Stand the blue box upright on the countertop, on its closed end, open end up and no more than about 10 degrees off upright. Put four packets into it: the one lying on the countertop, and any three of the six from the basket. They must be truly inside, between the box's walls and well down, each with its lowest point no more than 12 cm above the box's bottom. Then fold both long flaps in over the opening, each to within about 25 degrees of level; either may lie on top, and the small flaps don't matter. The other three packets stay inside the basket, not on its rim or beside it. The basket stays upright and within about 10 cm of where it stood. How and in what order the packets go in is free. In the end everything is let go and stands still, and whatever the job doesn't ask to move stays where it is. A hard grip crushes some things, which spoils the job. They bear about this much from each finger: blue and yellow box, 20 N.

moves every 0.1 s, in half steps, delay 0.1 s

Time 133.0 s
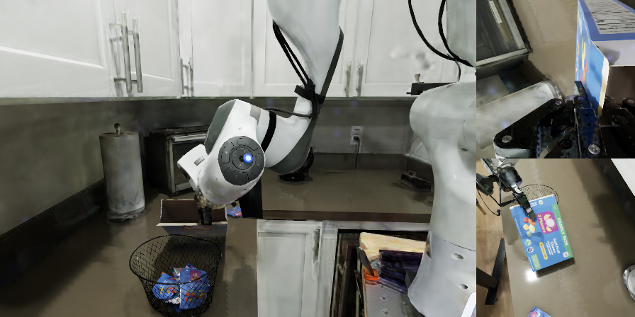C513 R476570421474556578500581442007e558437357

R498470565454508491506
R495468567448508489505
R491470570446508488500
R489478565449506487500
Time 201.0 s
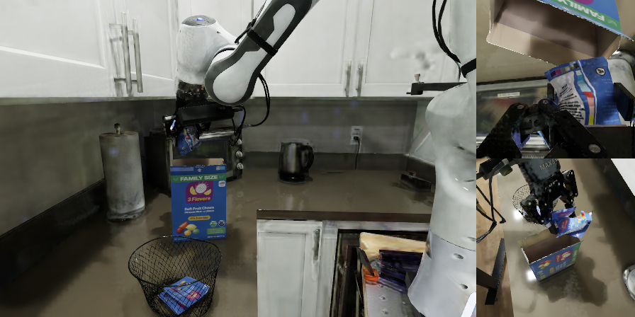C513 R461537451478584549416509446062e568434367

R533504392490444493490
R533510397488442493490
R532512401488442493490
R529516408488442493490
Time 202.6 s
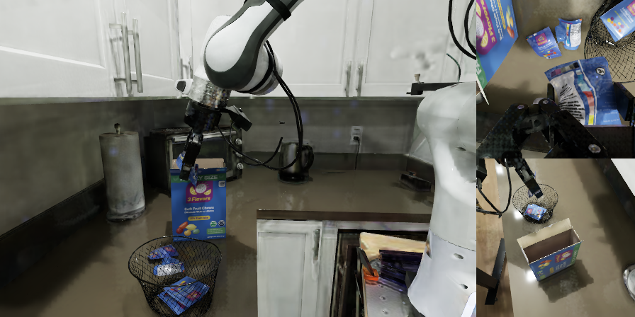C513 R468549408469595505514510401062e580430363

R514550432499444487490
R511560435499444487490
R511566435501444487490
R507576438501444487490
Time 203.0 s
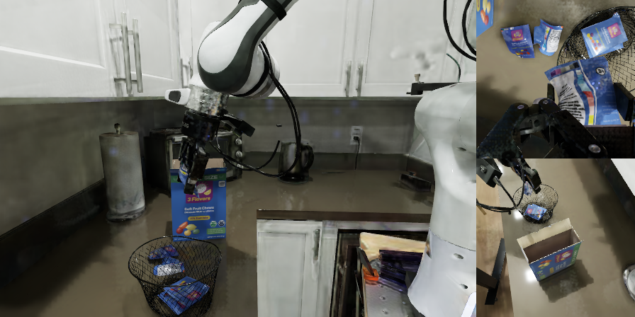C513 R470556398476597498545509411062e577431361

R505584437503444488490
R502592444502448490490
R499596452501454492490
R494590469502468494490
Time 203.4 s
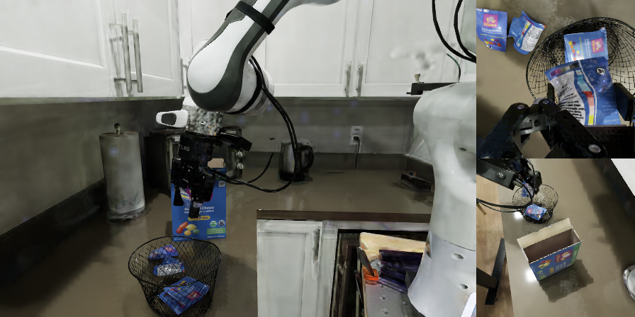C513 R471567389483598493568507427062e569433360

R489582484503482499490
R486556496502492501490
R487532501
R488514503
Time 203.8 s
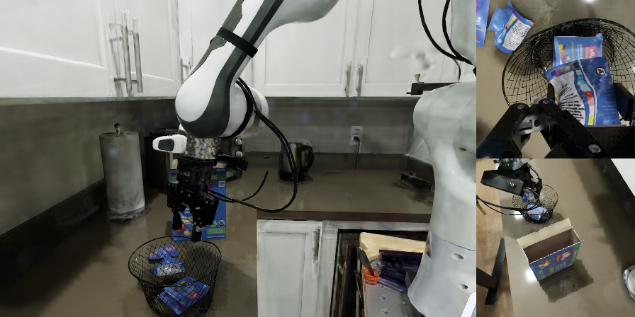C513 R471577387486599493574506433062e562436358

R489502504
R492500503
R493502501
R495502502
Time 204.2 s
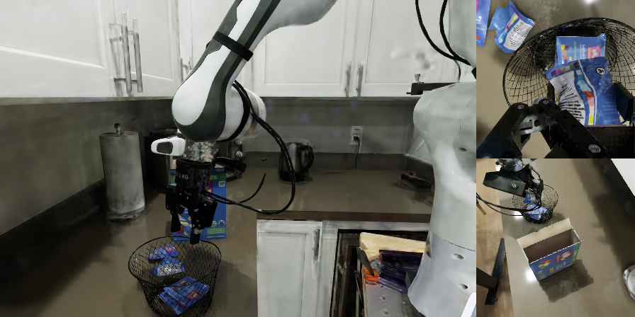C513 R471577387485599493574506433062e560436358

R497504503
R499504502
hold
hold
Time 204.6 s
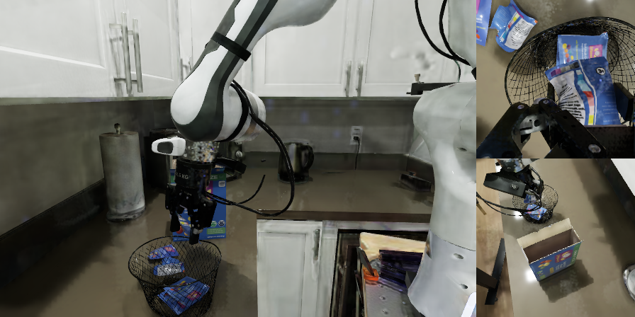C513 R470578387484599493574507433061e560436358

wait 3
R500520496500500496490
R499540491500500489490
R499560487502498481490
R498572484500498474490
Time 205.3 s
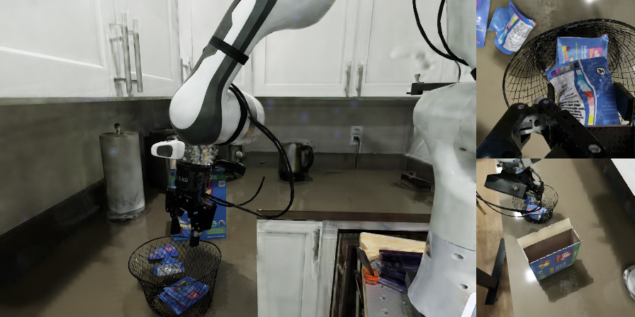C513 R470581387487599494574506433061e556438357

R499576482501500468490
R498574484503502462490
R499568487504502460490
R500562489505502459490
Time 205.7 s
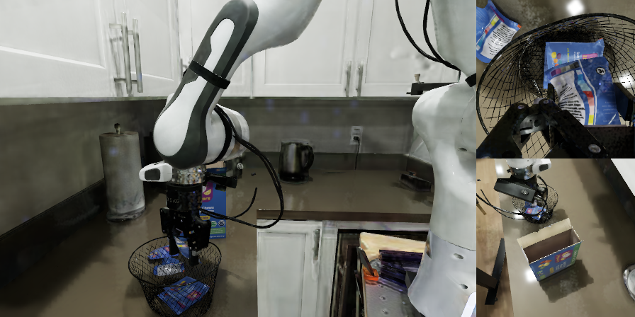C513 R470592383501600493576494435061e547444355

R503556493505502459490
R506554496506502457490
R511548496507502457490
R514544493507502457490
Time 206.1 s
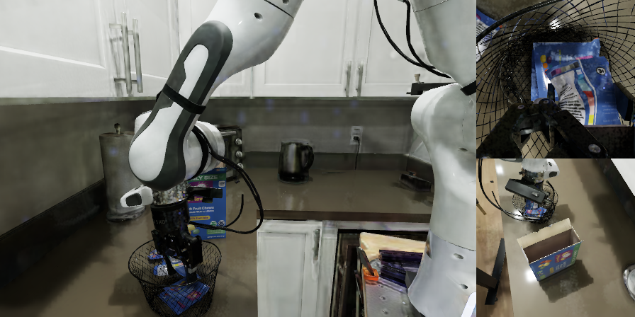C513 R471600380519598493574481436061e537452352

R522530490508504460490
R529518488510504463490
R534506491509504473490
R535496493508504482490
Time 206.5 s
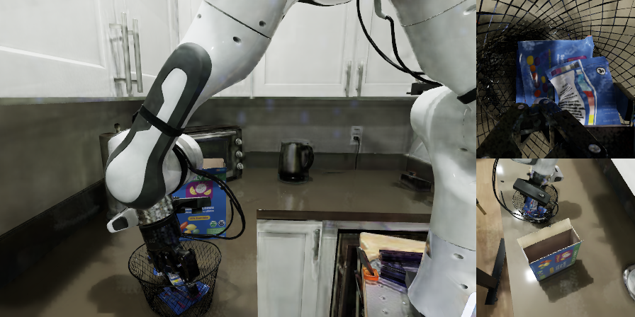C513 R473605376534594494571470436061e532458350

R540492493507504488490
R547490492507504490490
R555490489507504490490
R561490485507504490490
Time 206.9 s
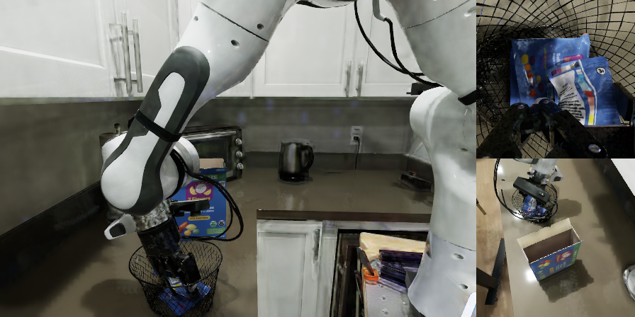C513 R474605375536593495571469436061e531459349

R555488489506504492514
R549488493506504492512
R539488500505504493512
R534488502507504494507
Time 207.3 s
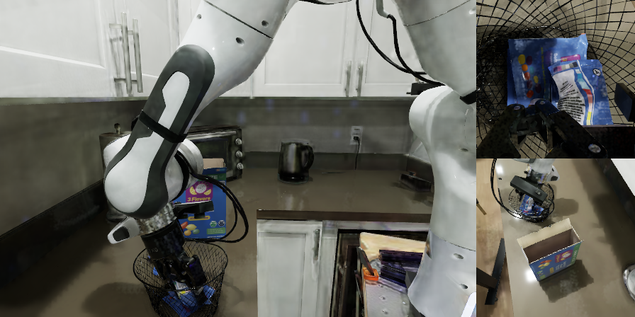C513 R477605373537593495570468436070e532458348

R532488503507504494500
R532488503506504496500
R527488503504504495500
R519490502
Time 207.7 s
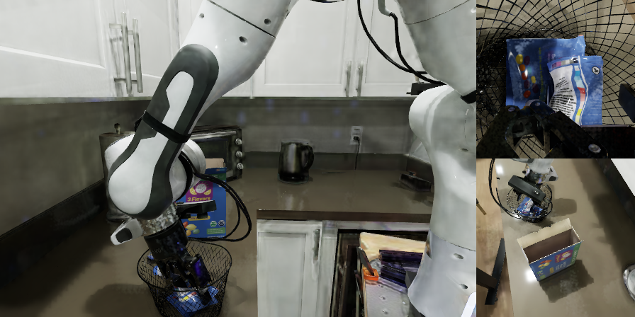C513 R480605373539592496569468435074e533457348

R508492501
R500494500
R496496500
R494498499
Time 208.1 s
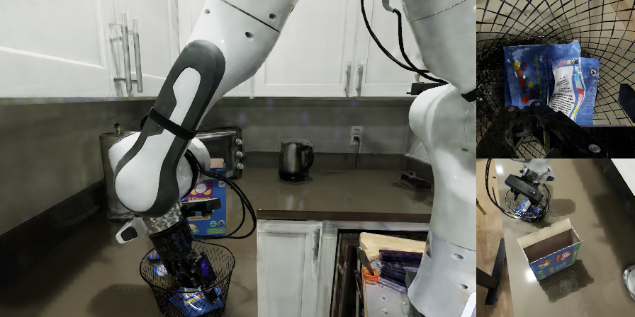C513 R482604373539592496568468434074e534456348

R496500500
R496500500
R496500500
R496502500
R496502500
R496500500
R496500500
R497502501
hold
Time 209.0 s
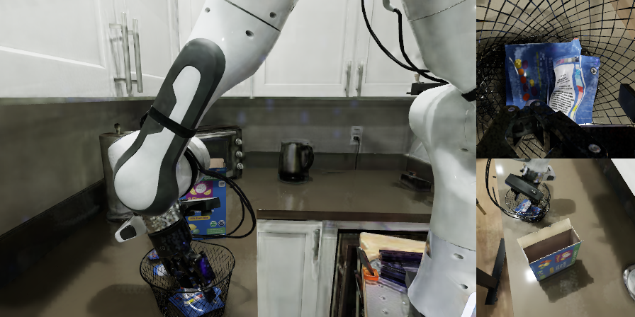C513 R481603373539592496568469434074e534456348

hold
hold
R493476510499504513500
R486448518500508526500
R483412530499518539500
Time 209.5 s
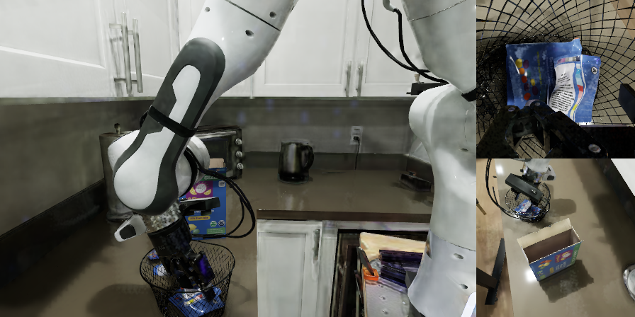C513 R479602375537593497569471434074e537453349

R489380535498524545500
R497366542499532543500
R503364549502536542500
R504382567507538535500
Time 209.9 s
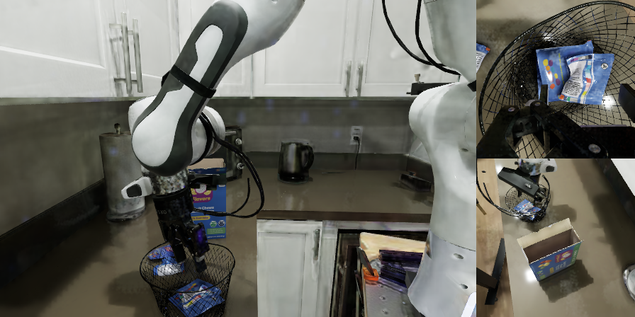C513 R475586383518598495564485425074e547444353

R503404584512538529500
R500440602518536523500
R494470615524536521500
R487506621530534517500
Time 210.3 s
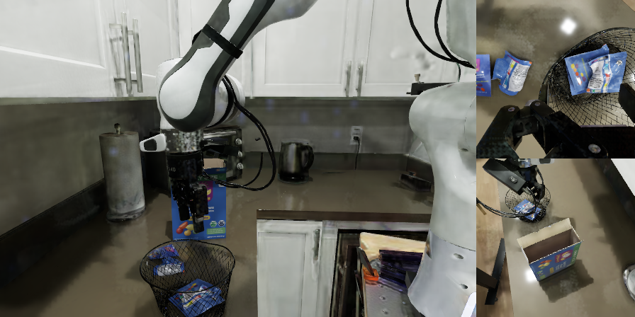C513 R474573398506600501550498414074e557438357

R482532623534532517500
R474560617538530514500
R465580616541530511500
R455598605543530507500
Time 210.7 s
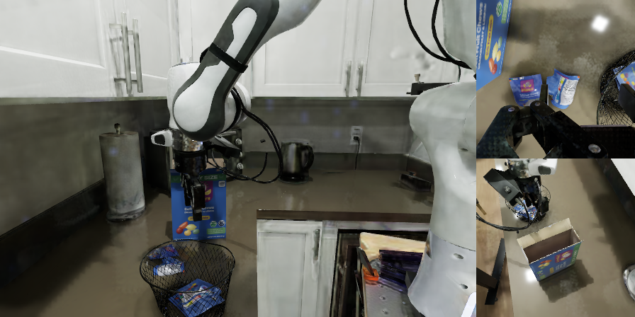C513 R472577415500599516535515408074e551442357

R441606597544532504500
R425614574542534494500
R411618555537536485500
R410606518516534472500
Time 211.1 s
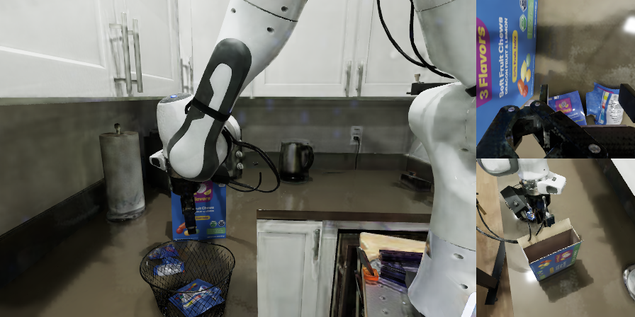C513 R466592425506595532519530406074e536455353

R413592489498534460500
R430562461476530455500
R441538444461524455500
R454518445454518461500
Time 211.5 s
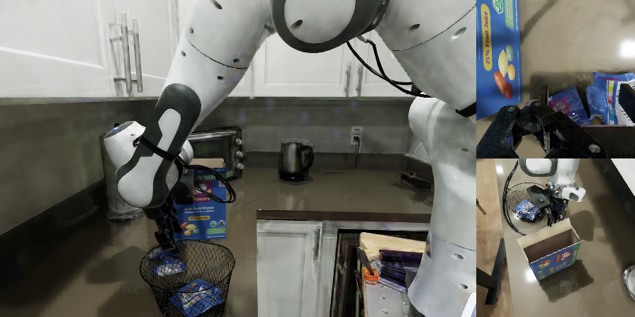C513 R458601419533591525510523403074e523472352

R460508446451512468500
R467510464463506480500
R473516477473502491500
R480522487484498497500
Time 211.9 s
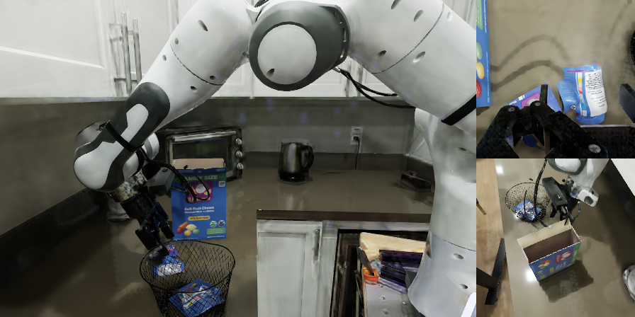C513 R455599414547588507505505400074e519481360

R484524487489496500500
R488520486491496501500
R490518487490498502500
R493514491492498503500
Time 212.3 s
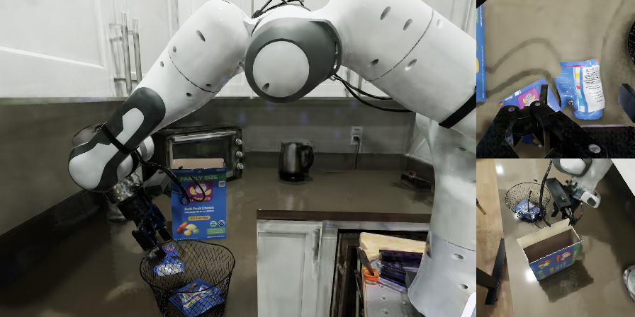C513 R453601413548588505506502400074e518485362

R497508497495500502500
hold
hold
hold
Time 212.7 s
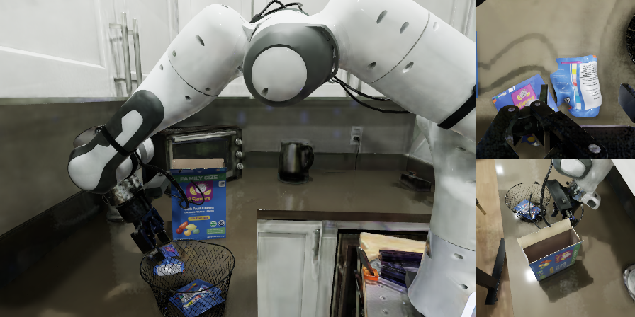C513 R453602413547588503506500400074e518486363

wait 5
R515510500500494500500
R528522501500488500500
R537538501500484500500
R542546503502482501500
R536540502504486500500
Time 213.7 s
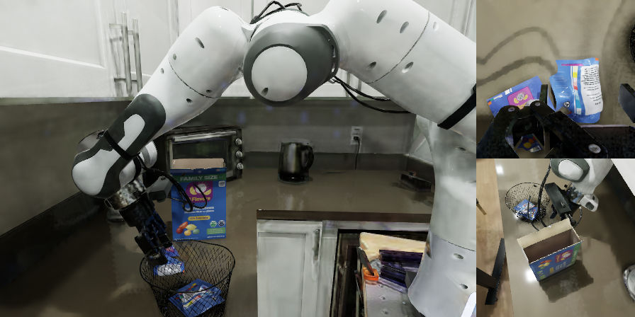C513 R456607412547588503511498401074e517486363

R527530503504490500500
R518522503504492500500
R513518506504494500500
R511516509506494501500
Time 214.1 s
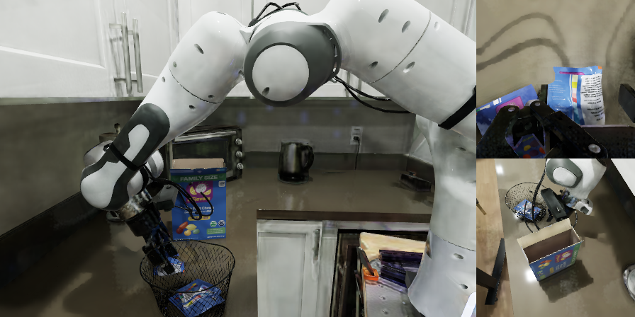C513 R459611411547588504512497401074e517486362

R510518511506494501500
R509516510506494501500
R509516508506494501500
R509514508504494500500
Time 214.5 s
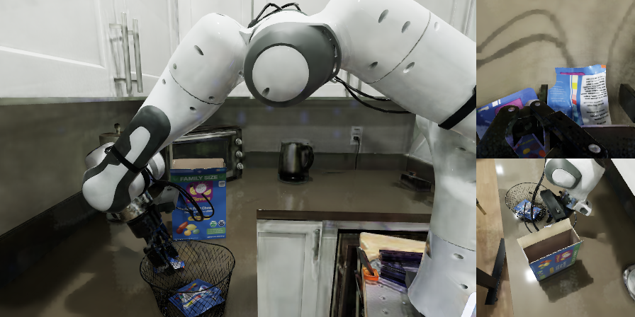C513 R459612412547588504513498401074e517486362

R508514506504494500500
R508512506504494500500
R508512506504496500500
R508512506
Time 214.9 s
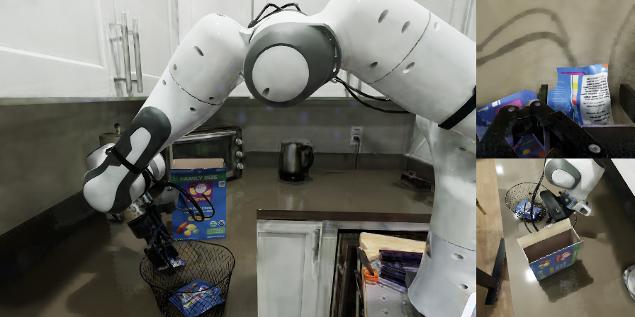C513 R459613412547588505514499401074e517486362

R507508503
R504506500
hold
hold
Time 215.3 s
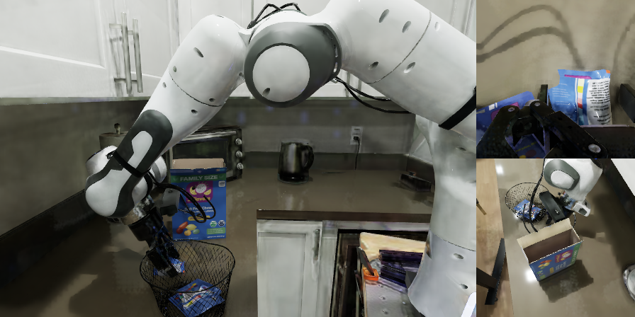C513 R460613413547588507515500401074e517486361

hold
hold
R502502501500500500460
R502502501500500500460
R503502499500502500460
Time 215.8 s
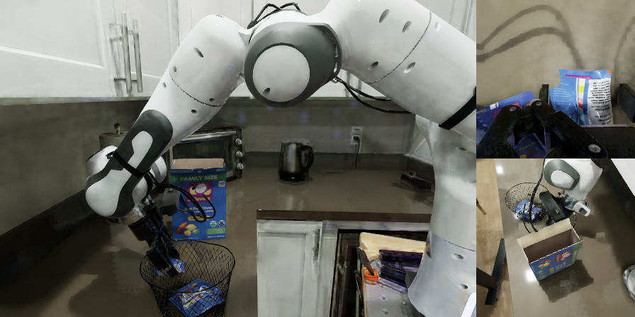C513 R459613414547588508516501401062e517486361

R505506493498502499460
R505506493498502499460
R505506493498502499460
R505506493498502499460
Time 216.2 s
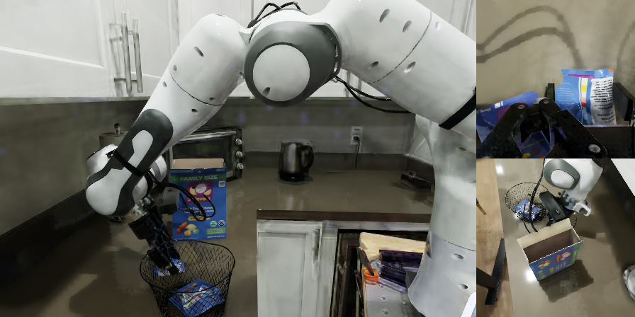C513 R459613414547588508516501401061e517486361

R505506493
R505506493
R505506493
R505506493
R505506493
R505506493
R505506493
R505506493
R505506493
R505506493
R505506493
R505506493
R505506493
R505506493
R505506493
R505506493
R505506493
R508496492
R512484492
R515472491
R517462492
R516450494
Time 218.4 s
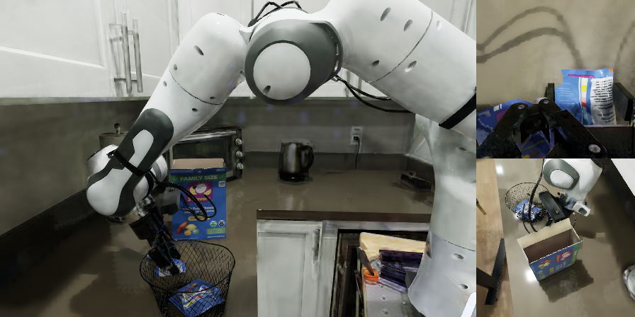C513 R461613413547588507515500401061e518485361

R512440497
R506442501
R502448501
R501458503
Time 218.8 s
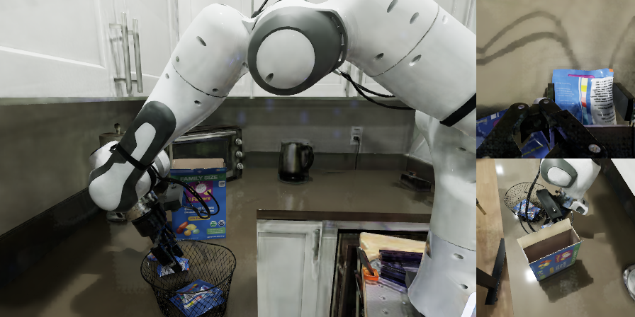C513 R462609412547588506514499401061e519482360

R500466504
R500468504
R498468506
R498470504
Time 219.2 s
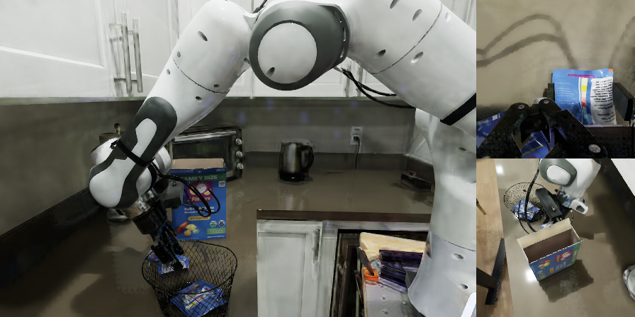C513 R462608412547588507515500401061e519480360

R499476502
R503486499
R504496500
R505502498
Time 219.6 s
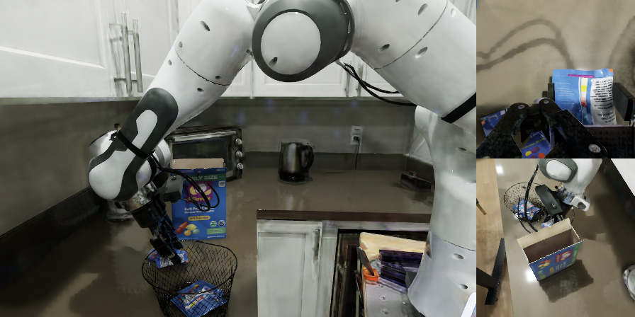C513 R462605413546589507515500401061e520478360

R504504500
hold
hold
R497504501
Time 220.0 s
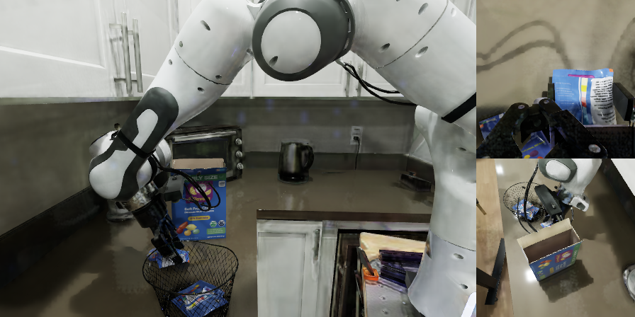C513 R463605412547588507515500401061e520478360

R497504501
R496504500
R497504501
R496504500
R490508518509502515490
R482512536518506529490
R478510545524512545490
R481502540526518555490
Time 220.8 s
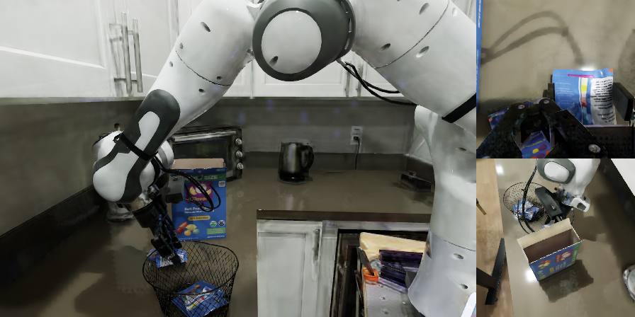C513 R459607417538591513515507401061e521476359

R487478525523526562490
R490458513519530567490
R500426504510536568490
R509402499501540568490
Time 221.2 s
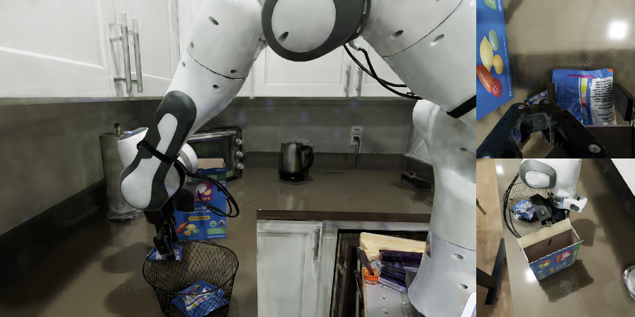C513 R455606424511597522502522403061e525469357

R522376494490542563490
R531358489484542558490
R538348484476540551490
R541344481473536547490
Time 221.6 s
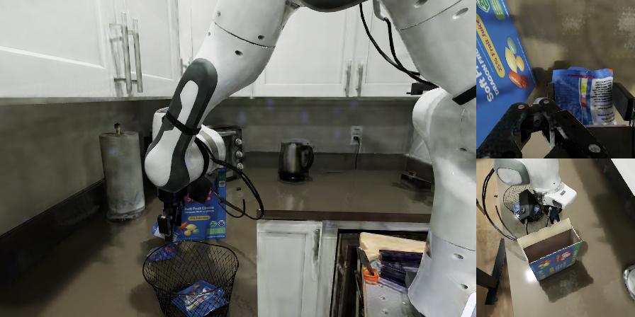C513 R456590425489597520479517404061e536455358

R544344480473534543490
R545346480474532539490
R548348484477532534490
R550352485478532530490
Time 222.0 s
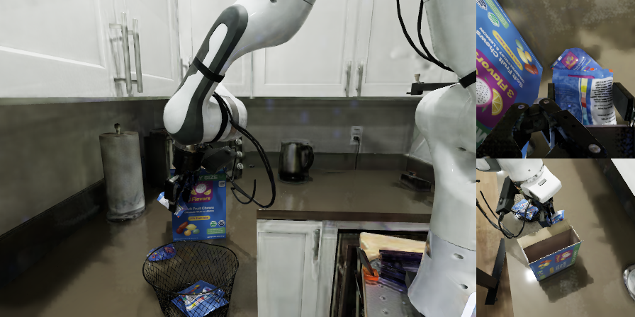C513 R461570425475596512463501407061e553441362

R555354493483540523490
R558358501488546517490
R553376514498552510490
R540410508499544508490
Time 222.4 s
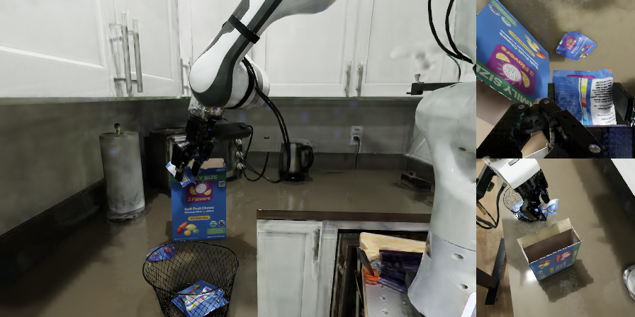C513 R467551428470594514446495416061e570433364

R533422519506548507490
R525440539514554504490
R518448560522562501490
R510458574528566501490
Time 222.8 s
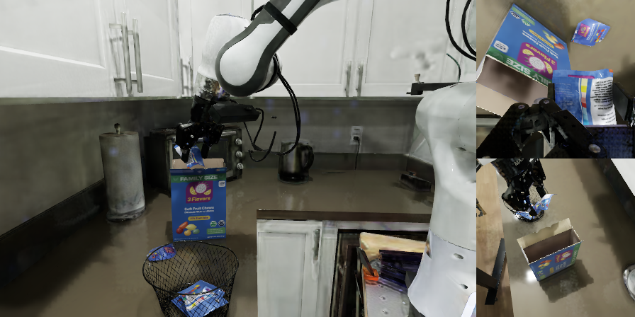C513 R471542432474593527428501430061e580430365

R498464580533568503490
R488474584535566509490
R481484585538566512490
R480494583541562516490
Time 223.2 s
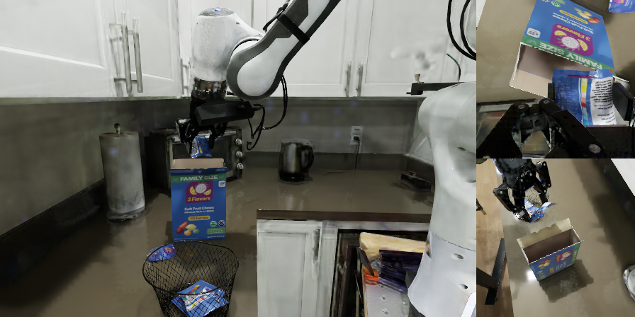C513 R473538442485586549410510456061e578431365

R477498579544560519490
R479506565543550523490
R478512551542542524490
R478508532529528519490
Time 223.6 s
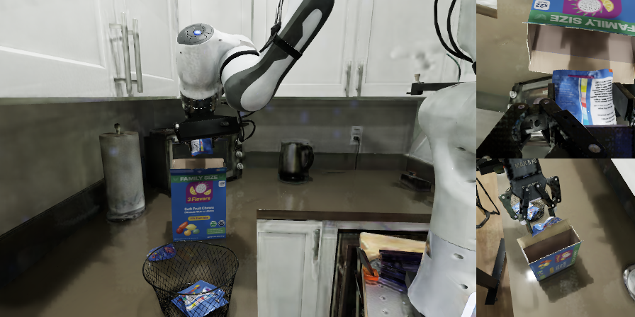C513 R473540452494572569402509483061e569433365

R479502517516518513490
R483494510509510510490
R486488507505506509490
R489488506504504506490
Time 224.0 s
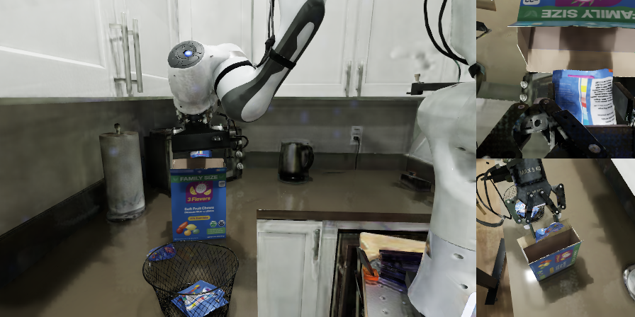C513 R472541454496568574401506489061e565435364

R490492502502504505490
R490494502
R494498499
R496502498
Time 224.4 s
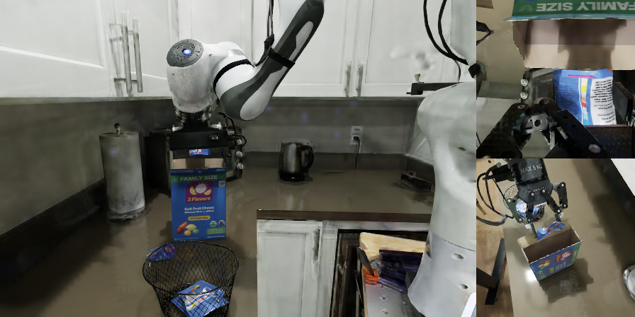C513 R471540454496567574401504491061e565435364

hold
hold
hold
hold
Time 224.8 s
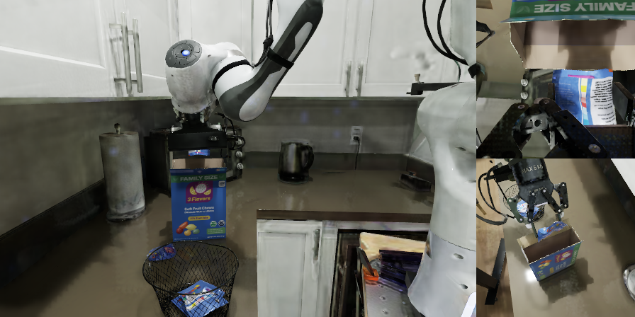C513 R471540454496567574400504491061e564435364

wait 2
R502516501
R504534502
R504552502
R504564500
R501570498
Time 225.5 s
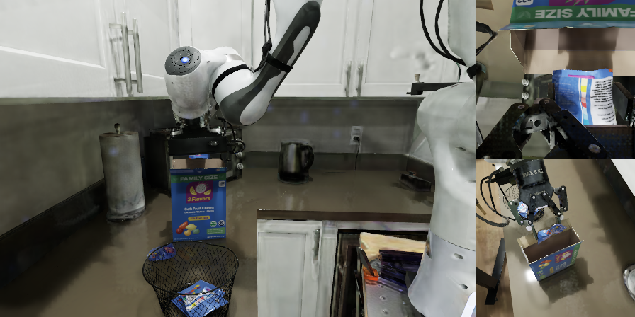C513 R471545455497566575400505492061e561436364

R501572498
R498554499
R499534502
R497516503497498503517
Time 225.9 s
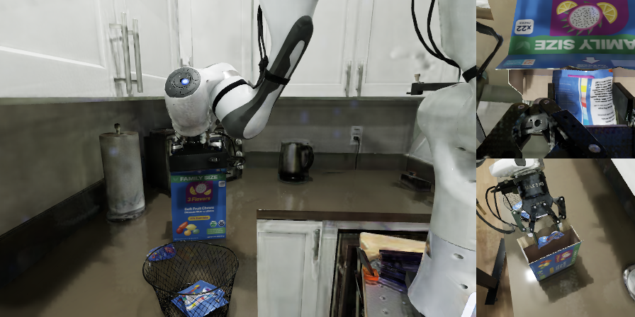C513 R472553454498565576400506492061e557439364

R497504503496496505517
R497502503496496505517
R497504503496498505511
R501504503
